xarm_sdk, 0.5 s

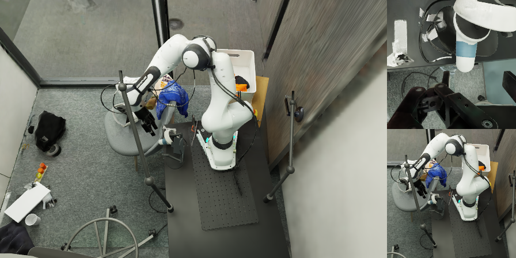R 378 -93 221, -41 54 -73, 15 83 53, 66. Camera 224 604 1586, -4 -45 -89, -100 10 0
arm.set_servo_cartesian([377.8, -92.9, 221.0, 144.1, -25.0, -173.0])
arm.set_gripper_position(670)

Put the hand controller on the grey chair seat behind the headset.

arm.set_servo_cartesian([367.7, -98.7, 225.1, 145.6, -26.1, -172.2])
arm.set_gripper_position(665)
